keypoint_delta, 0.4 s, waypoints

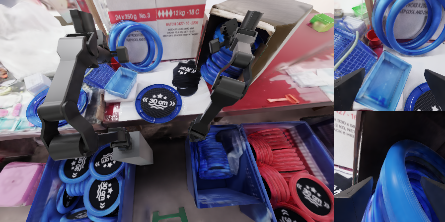R 316 346 645, 0 39 92, 92 -36 16, 68. L -261 345 469, -10 66 75, 99 0 14, 86. Camera 624, 1 88 47, 100 -1 0

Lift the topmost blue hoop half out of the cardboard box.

R498501523499499499489501502 L500500500
